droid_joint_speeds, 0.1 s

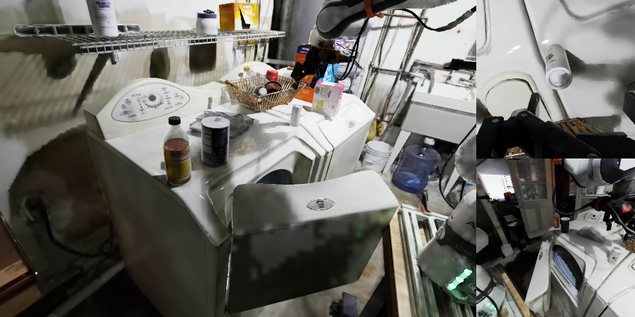R joints -67 10 32 -107 -4 129 2, 528 -388 170, 19 -12 -98, 58 82 1, 83. Camera 355 615 427, 34 -78 -52, -90 -43 7

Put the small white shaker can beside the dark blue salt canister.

[0.00, 0.03, -0.02, 0.04, -0.05, -0.02, 0.06, 0.00]
